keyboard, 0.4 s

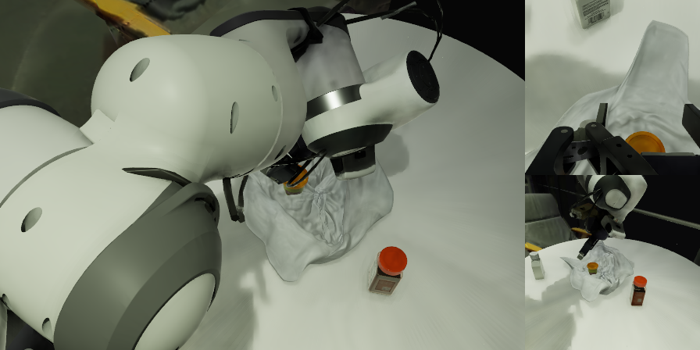R 21 762 504, -51 83 22, 39 -1 92, 68. Camera 873, 0 85 52, 100 0 0

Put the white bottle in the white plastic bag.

> a47 r10 w6 k3 e2 l7
